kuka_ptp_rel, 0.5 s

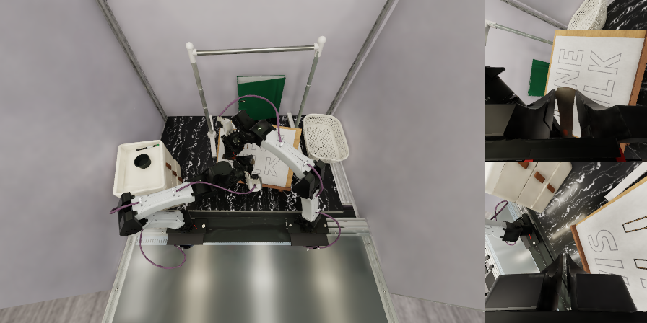R joints 47 112 121 -58 -25 4, 267 89 276, 10 72 -69, 81 -46 -36, 2. L joints -65 66 52 1 -9 61, 215 -23 303, 55 -81 -20, -48 -10 -87, 33. Camera -175 0 959, 51 2 -86, 0 -100 -2

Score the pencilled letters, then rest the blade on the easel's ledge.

R: PTP_REL {A1 -0.01, A2 -0.07, A3 -0.04, A4 -0.06, A5 0.00, A6 -0.06}
R: GRIP(0.0)
L: PTP_REL {A1 0.18, A2 -0.60, A3 -0.45, A4 0.34, A5 0.70, A6 -0.04}
L: GRIP(49.0)
